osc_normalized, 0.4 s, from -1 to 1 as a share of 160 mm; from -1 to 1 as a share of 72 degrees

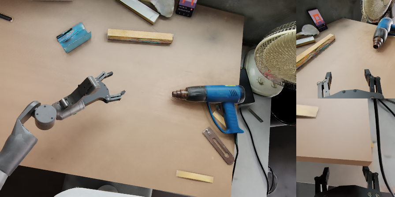R 106 -408 107, 81 11 -57, 14 -99 0, 72. L 426 57 293, 67 -70 -26, -73 -69 0, 72. Camera 154 29 1127, 28 -10 -95, 17 -97 15

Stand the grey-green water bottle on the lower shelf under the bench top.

[-0.241, -0.032, 0.078, 0.001, -0.002, -0.002, -1.00, 0.000, 0.000, 0.000, 0.000, 0.000, 0.000, -1.00]
